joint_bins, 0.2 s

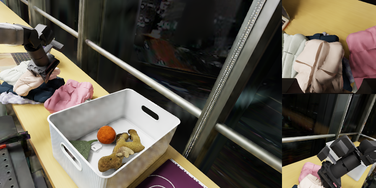R joints 39 149 140 -45 -9 6, 449 401 122, 34 48 -81, 62 -76 -19, 36. Camera 310 -412 551, 59 64 -48, 79 -57 21

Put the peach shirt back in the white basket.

128 129 130 127 128 128 0
